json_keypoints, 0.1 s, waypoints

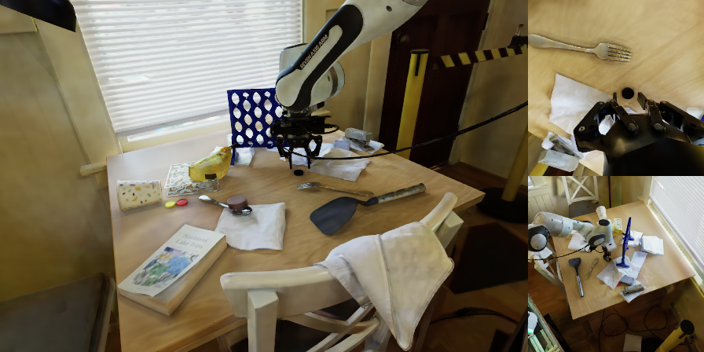R 682 75 33, 0 -5 -100, 80 60 -3, 52. Camera 160 718 459, 64 -60 -48, -71 -70 -7
{"arm": {"points": [681.9, 80.3, 153.4, 653.1, 53.0, 34.5, 711.2, 96.1, 32.5]}}

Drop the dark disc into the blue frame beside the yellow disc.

{"arm": {"points": [686.8, 78.0, 143.6, 657.2, 56.6, 23.8, 715.4, 98.4, 23.3]}}
